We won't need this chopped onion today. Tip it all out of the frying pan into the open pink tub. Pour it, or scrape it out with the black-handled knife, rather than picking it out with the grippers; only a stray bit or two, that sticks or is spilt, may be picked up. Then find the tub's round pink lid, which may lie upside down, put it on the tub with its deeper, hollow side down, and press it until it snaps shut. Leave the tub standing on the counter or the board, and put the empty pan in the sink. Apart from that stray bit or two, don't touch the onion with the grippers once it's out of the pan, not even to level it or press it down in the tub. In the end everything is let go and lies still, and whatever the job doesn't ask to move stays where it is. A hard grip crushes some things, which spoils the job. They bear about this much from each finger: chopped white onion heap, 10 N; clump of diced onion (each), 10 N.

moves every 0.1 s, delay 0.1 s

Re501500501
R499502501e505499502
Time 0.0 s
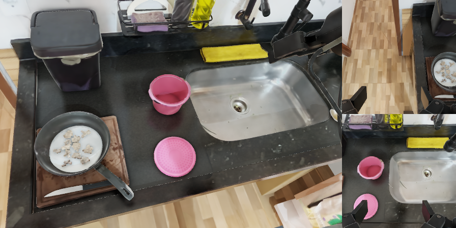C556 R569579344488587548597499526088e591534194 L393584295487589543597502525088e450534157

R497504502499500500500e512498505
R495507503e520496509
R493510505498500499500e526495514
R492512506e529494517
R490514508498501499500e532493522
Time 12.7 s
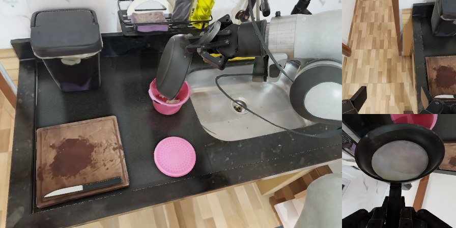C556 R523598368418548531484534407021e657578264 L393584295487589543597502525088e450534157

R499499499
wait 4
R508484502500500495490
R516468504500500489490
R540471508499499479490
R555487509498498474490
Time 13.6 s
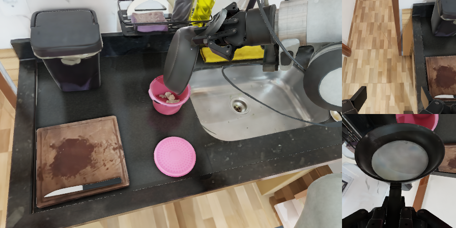C556 R528590369423556531488536407021e656573262 L393584295487589543597502525088e450534157

R563509512497498472490e491466486
R560520513498498471490e488464492
R550539513498498471490
R546546515498498473490
R540557515499498476490
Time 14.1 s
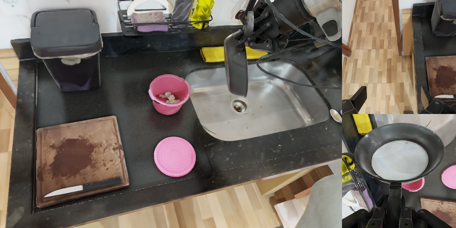C556 R557600375461588526510533406021e650554258 L393584295487589543597502525088e450534157

R537561516499499477490
R534563516499499477490
R535563516499499476490
R535562518499499476490
R535562518499499476490
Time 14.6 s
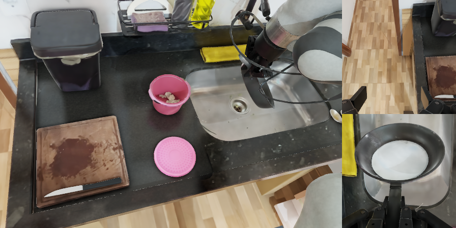C556 R576632381501597523525522406021e641542269 L393584295487589543597502525088e450534157

R534563518500499477490
R532563518500499478490
R528563517500499482490
R526562518500500485490
R522561518500500488490
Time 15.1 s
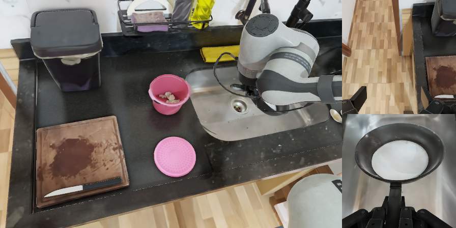C556 R590664388535591522533510406021e630541291 L393584295487589543597502525088e450534157

R521561516499500490490
R515553514500499493490
R513544512500500494490
R510530507501500496490
R508522504500500497490
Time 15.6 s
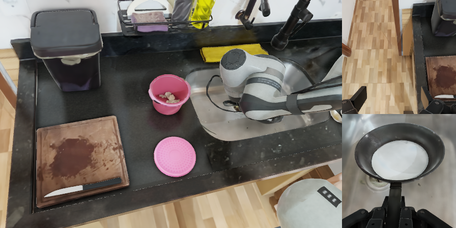C556 R596691394545587521535505406021e628559308 L393584295487589543597502525088e450534157

R502520500501500498490
R500524498
R495529497502500499490
R494533497502500500490
R496528497
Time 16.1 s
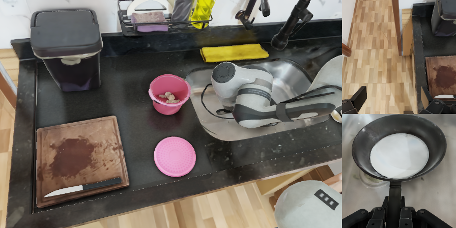C556 R594703394546586523535506406020e627567313 L393584295487589543597502525088e450534157

R499523499502500499490
R501511500
R503505499
R504501499
R505501499
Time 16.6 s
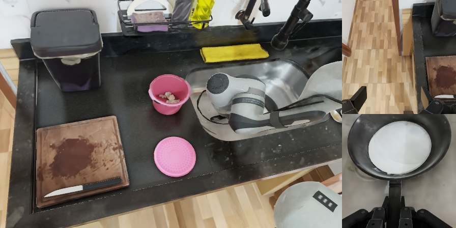C556 R592710393545586525535509407020e627573315 L393584295487589543597502525088e450534157

R505501499
R505501499
R504501499
R503501499
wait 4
R500501500500500500522
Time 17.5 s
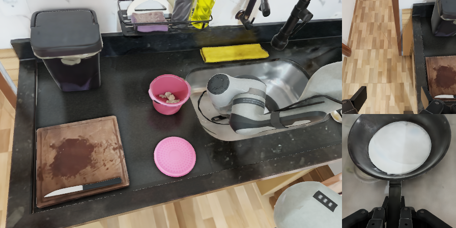C556 R593710393546585525535508407020e627572315 L393584295487589543597502525088e450534157

R500500500500500500522
R499490499500500500522
R496479500500500501514
R494458498
R493445496
